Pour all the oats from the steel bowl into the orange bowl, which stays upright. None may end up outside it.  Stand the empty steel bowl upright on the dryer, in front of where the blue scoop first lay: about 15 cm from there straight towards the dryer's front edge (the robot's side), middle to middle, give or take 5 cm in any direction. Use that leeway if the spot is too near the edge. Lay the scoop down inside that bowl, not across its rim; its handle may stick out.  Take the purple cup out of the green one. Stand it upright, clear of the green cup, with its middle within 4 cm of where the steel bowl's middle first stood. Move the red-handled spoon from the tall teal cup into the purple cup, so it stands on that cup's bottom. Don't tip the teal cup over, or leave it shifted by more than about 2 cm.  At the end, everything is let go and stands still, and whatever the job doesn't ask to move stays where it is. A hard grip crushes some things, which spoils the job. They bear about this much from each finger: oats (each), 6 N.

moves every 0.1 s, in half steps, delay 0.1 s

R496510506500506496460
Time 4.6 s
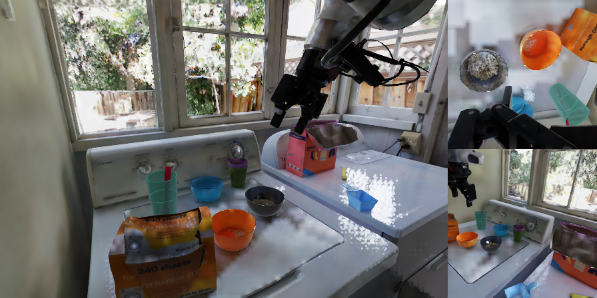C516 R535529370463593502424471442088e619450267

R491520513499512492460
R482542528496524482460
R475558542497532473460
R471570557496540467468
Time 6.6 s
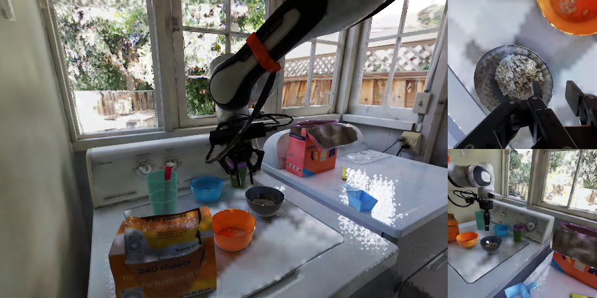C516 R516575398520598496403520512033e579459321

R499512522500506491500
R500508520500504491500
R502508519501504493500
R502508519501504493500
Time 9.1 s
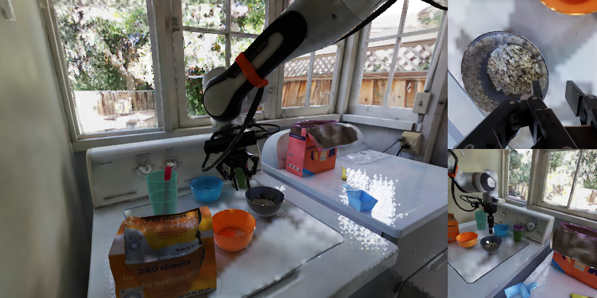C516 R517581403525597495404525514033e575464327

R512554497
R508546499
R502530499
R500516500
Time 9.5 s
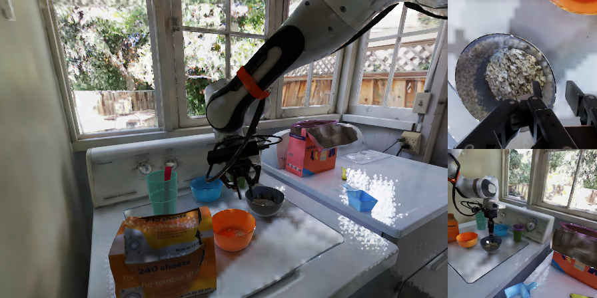C516 R519588402526596495405526514033e574465329

R497508499504500505467
R497504499504500505467
R497504499504500505470
R497504499504500505479
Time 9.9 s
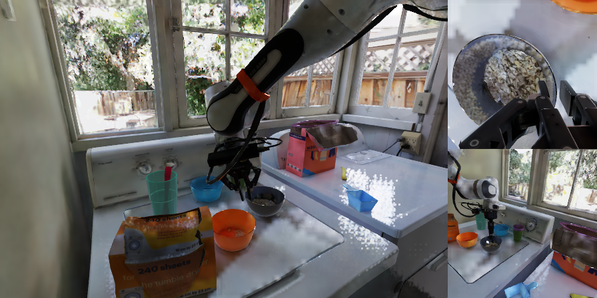C516 R518588403525597495404526514007e574466329

R499504498503500503489
hold
R503502497
R501502497
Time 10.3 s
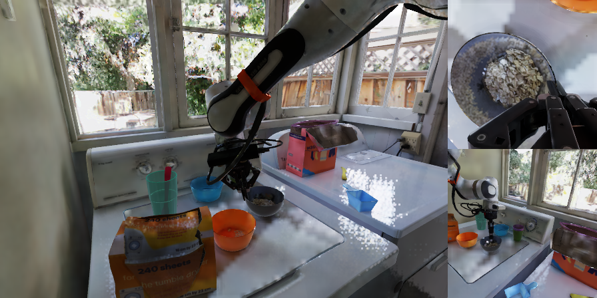C516 R518588403524597496404525515003e574465329

R501504497
R501504497
R501504497
R501504497
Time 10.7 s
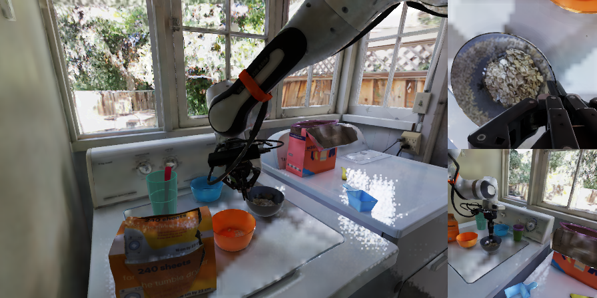C516 R518588403524597497404524515003e575464328

R501484497
R501464497
R495428494500500504497
R489392490500500509497
R474382472500502520497
R462386456499504531497
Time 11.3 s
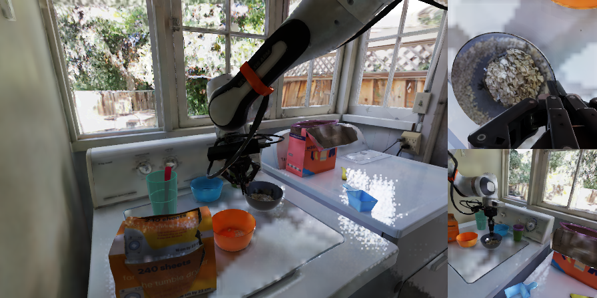C516 R516580404520598500403520517003e577462325

R452406438499502540497
R443426433502502548497
R443440432503500551497
R445448433506500552497
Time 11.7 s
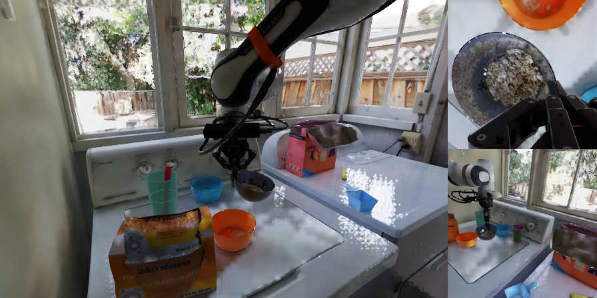C516 R506569396495600502402495520003e582454314

R448452434507500554497
R449452435509500553497
R454456437510500550497
R459460444510500546497
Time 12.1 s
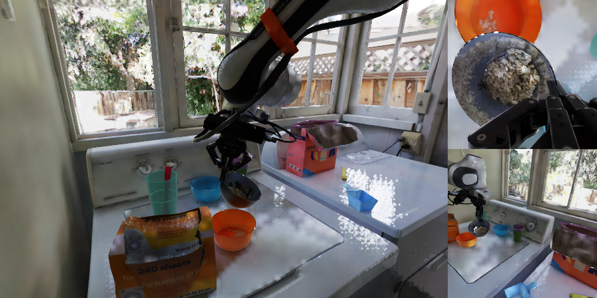C516 R497565388469595507408468522003e587450305

R468466453508498538497
R471470460508496532497
R470472468507496525497
R467472471506496524497
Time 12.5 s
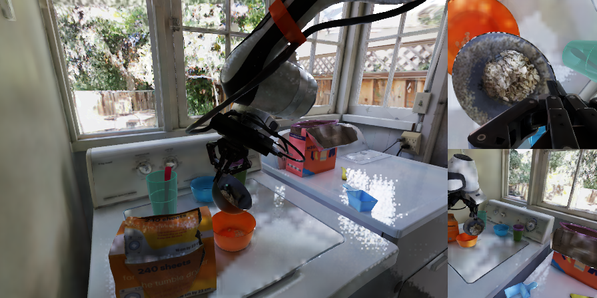C516 R495564383456589512414454522003e588449300

R466472474505496522497
R465472476505494520497
R466472478504494518497
R464470479504494518497
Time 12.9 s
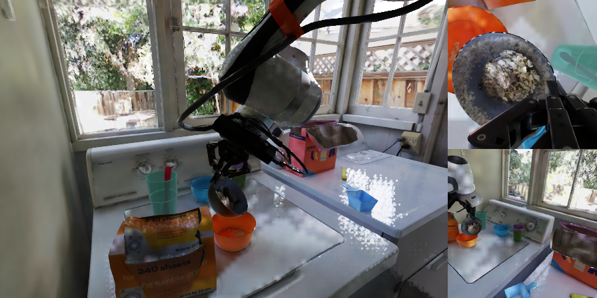C516 R493563380450585514417448522003e589448298

R464470479504494518497
R468472482502494514497
R471472485503492512497
R473474488501492508497
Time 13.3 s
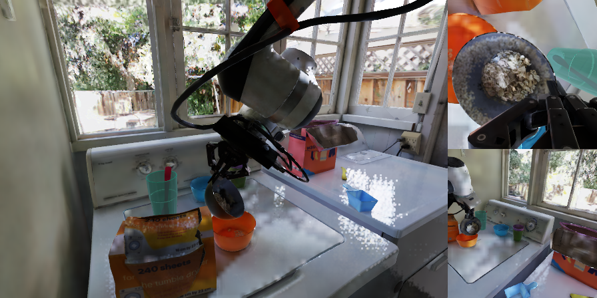C516 R492563379446583515420444522003e589448297

R472474491501492508497
R472474491501494508497
R472474491501494508497
R475476494501494506497
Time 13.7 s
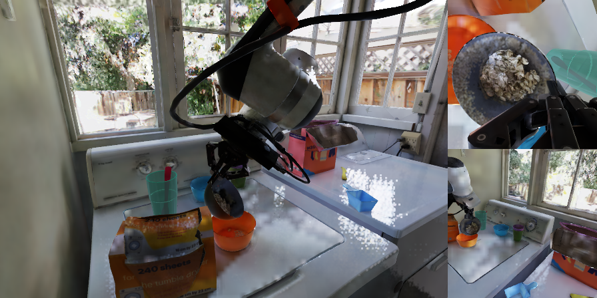C516 R491562378445582515420443520003e589448297

R479480498500496504497
R487488501
R492496501
hold
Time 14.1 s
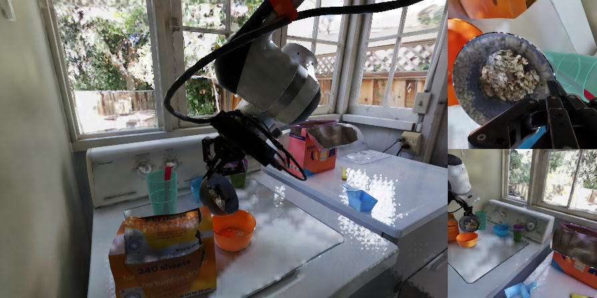C516 R489559378443581515421441519003e589448296

R500504500
R501504502
R501504502
hold
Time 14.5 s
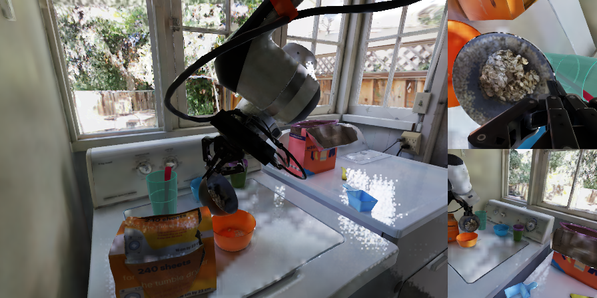C516 R489559378443581514421441519003e589448296

hold
hold
hold
hold
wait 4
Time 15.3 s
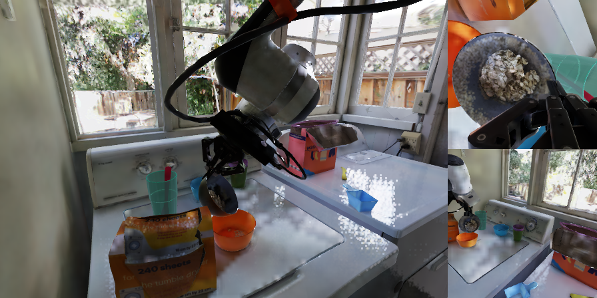C516 R488559378443581513422441519003e589448296

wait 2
R505500498504498509497
R508500494506496519497
R516498491510496533497
R520496486514496540497
R526492486516496545497
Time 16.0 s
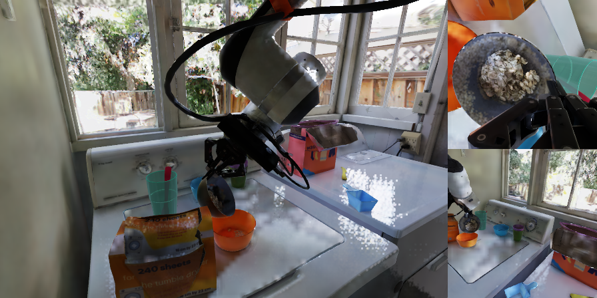C516 R488560377432572515430431516003e589448296

R534486487518498549497
R537480490516498550497
R542476490516500550497
R543476487515502548497
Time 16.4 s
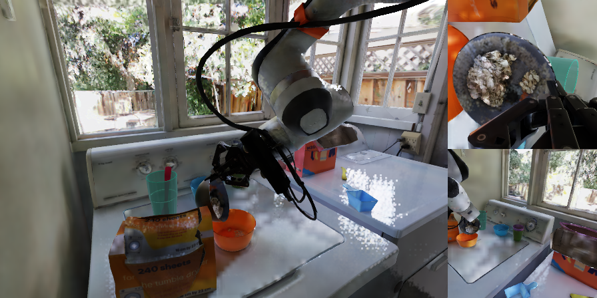C516 R490559377416552518449415509003e591448297

R544478485514502544497
R546482481513502543497
R550484479510502542497
R554488478510504542497
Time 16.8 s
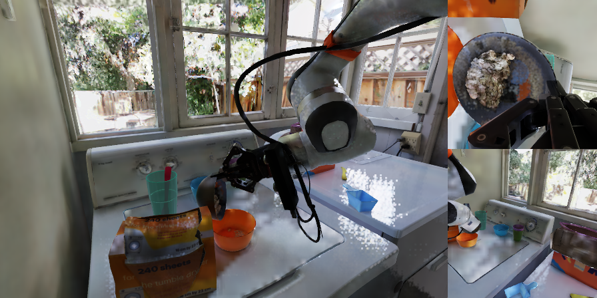C516 R494557376407530520469405503003e593448298

R554494480510504542497
R554500480508504542497
R553506482507504541497
R543510487504504529497
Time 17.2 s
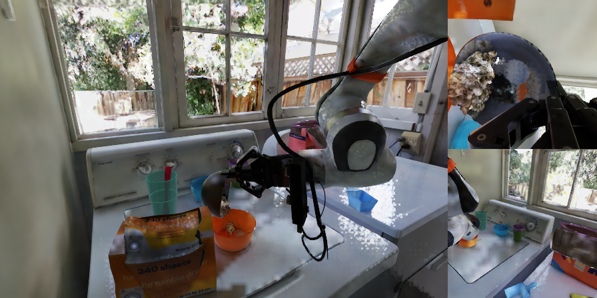C516 R501554374403509521491400497003e594449302

R536512488503504525497
R531510486503502521497
R527508483503502521497
R529512482501500517497
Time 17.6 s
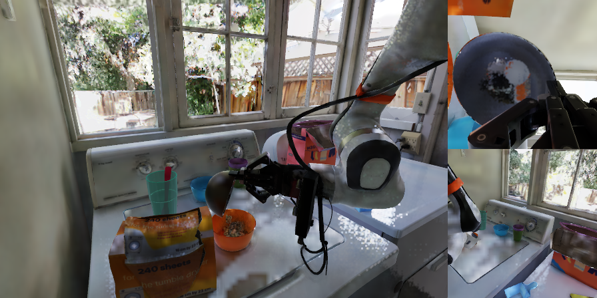C516 R505555374403495523504400494003e592451311

R529514482501500517497
R528514480501498517497
R530514480501498517497
R524514480500498513497
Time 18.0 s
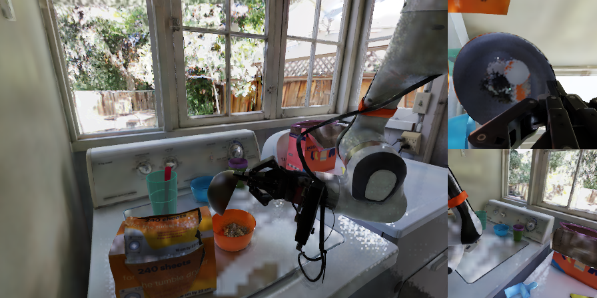C516 R507555374404486523512401492003e591453316

R518514481499498507497
R511510482
R510506482
R508504483
